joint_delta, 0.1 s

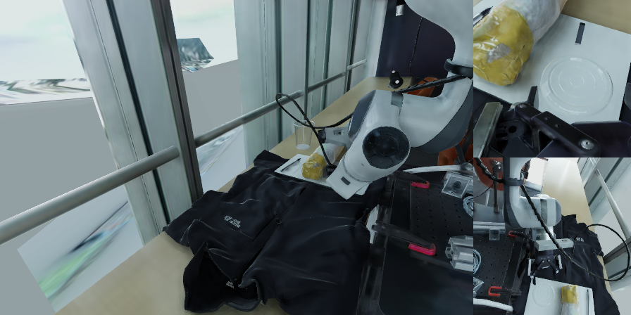R joints 22 30 -10 -138 -88 132 -18, 453 -60 66, 28 -75 -61, -92 -40 7, 89. Camera 328 621 443, 58 -70 -42, -79 -60 -8

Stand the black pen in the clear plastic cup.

R496406509480590487412488
